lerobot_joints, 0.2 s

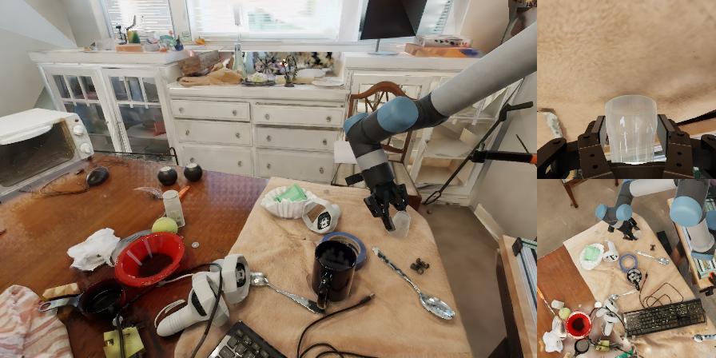R joints -213 -64 109 -92 -93 -2, 377 -100 45, -59 33 -73, -50 -87 1, 46. Camera 383 529 502, 45 -72 -52, -85 -53 -1
{"j1.pos": -213.2, "j2.pos": -64.3, "j3.pos": 109.0, "j4.pos": -92.3, "j5.pos": -92.5, "j6.pos": -2.2, "grip.pos": 54}

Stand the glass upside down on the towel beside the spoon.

{"j1.pos": -213.2, "j2.pos": -64.0, "j3.pos": 109.3, "j4.pos": -92.6, "j5.pos": -92.5, "j6.pos": -2.2, "grip.pos": 7}
